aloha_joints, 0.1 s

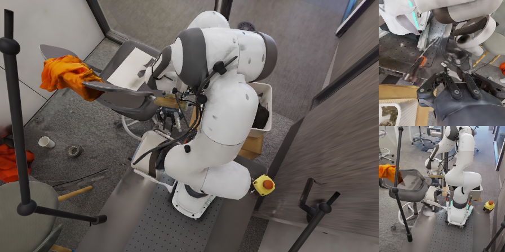R joints 10 25 33 -142 7 123 19, 152 262 246, -67 -18 -72, -31 95 5, 35. Camera -97 3 1165, 31 17 -93, 48 -88 0
[0.167, 0.435, 0.568, -2.473, 0.124, 2.153, 0.329, 0.40]

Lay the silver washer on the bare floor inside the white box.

[0.198, 0.463, 0.550, -2.467, 0.079, 2.163, 0.356, 0.40]
